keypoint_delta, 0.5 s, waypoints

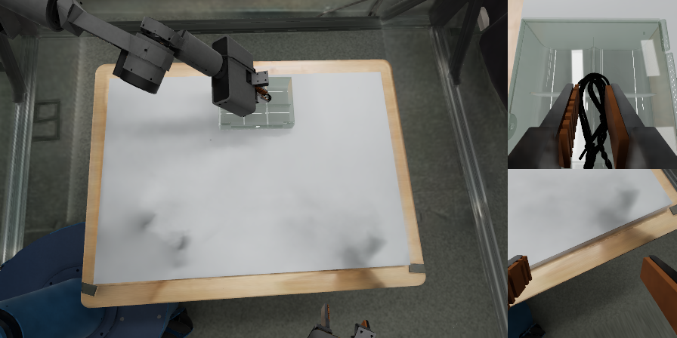R 188 567 -138, 21 82 53, 93 0 -37, 67. L 55 652 323, 61 79 4, 5 1 -100, 15. Camera 727, 5 97 22, 100 -5 0

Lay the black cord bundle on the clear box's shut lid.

R500500500496500502504500499 L500503500501501473498501525
